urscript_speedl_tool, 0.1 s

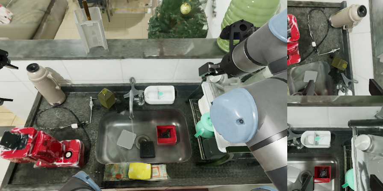R 253 428 365, -1 91 41, 100 0 3, 88. L -360 365 275, -1 89 46, 9 -45 89, 87. Camera 901, 1 84 55, 100 -1 0

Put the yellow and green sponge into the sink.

speedl(in_tool([-0.049, 0.072, -0.136, -0.05, 0.13, 0.00]), a=5) # right
rq_move(0) # right
speedl(in_tool([0.000, 0.000, 0.000, 0.00, 0.00, 0.00]), a=5) # left
rq_move(1) # left
